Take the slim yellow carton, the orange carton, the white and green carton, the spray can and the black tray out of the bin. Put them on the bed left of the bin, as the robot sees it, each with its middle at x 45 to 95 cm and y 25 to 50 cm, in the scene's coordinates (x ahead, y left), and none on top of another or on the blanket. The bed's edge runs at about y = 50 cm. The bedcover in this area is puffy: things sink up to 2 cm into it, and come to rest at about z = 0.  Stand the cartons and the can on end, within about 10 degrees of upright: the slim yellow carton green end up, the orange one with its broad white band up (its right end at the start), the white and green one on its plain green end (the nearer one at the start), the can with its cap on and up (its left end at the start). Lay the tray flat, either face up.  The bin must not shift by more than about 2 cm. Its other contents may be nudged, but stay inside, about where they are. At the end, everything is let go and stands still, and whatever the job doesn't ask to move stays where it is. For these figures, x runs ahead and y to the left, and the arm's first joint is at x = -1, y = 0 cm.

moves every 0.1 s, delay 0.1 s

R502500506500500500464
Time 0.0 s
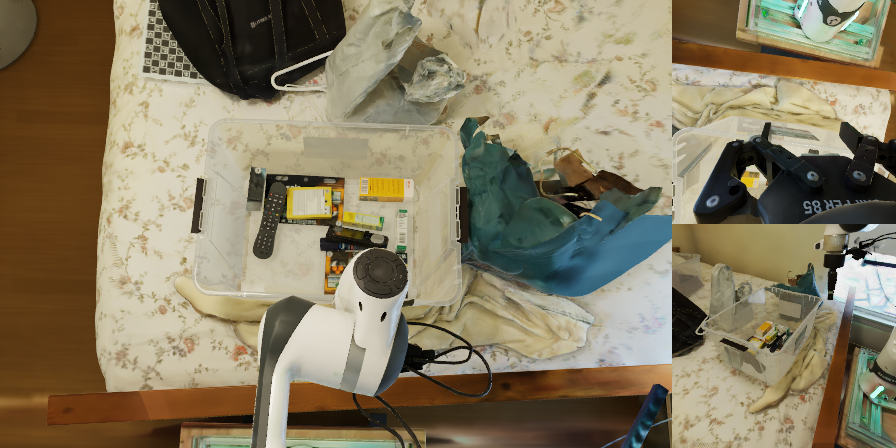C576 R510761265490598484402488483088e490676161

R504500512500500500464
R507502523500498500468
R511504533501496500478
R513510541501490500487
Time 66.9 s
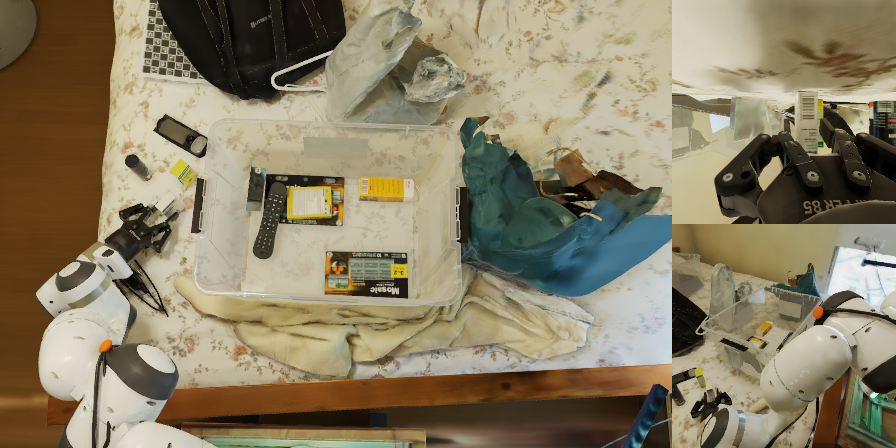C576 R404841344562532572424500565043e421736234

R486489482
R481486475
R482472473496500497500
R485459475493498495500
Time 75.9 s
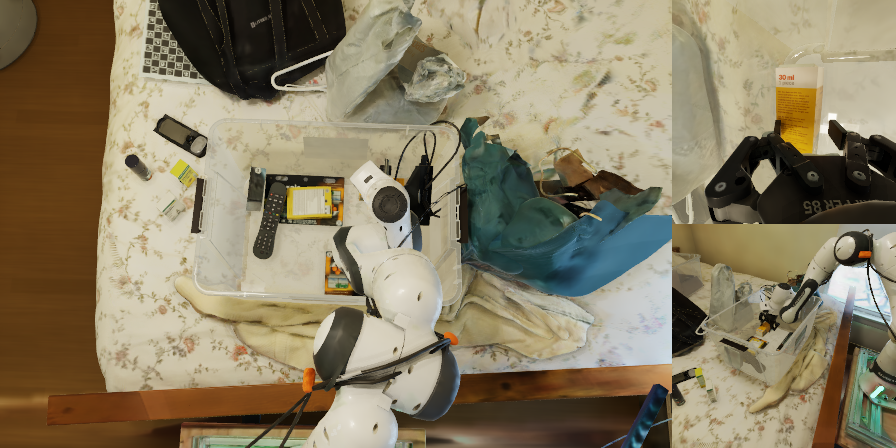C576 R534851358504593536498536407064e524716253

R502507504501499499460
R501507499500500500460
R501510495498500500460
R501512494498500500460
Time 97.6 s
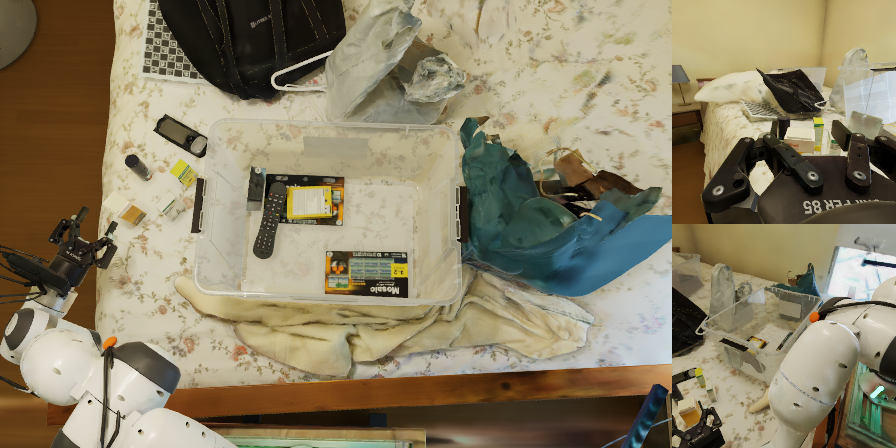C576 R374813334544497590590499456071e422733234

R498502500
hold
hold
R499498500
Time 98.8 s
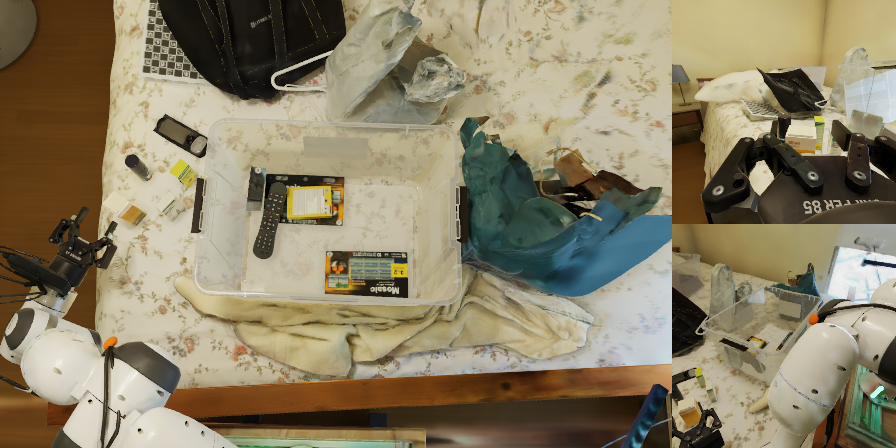C576 R374814334544497590590500456071e422734234

hold
hold
hold
hold
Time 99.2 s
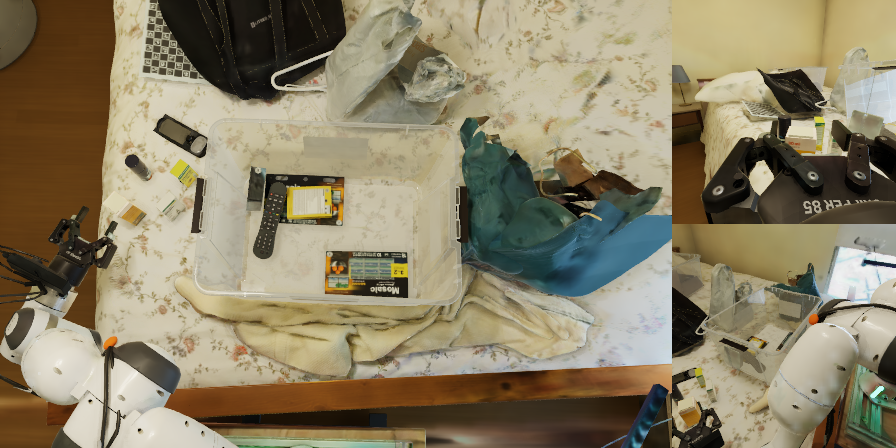C576 R374814334544497590590500456071e422734234

done
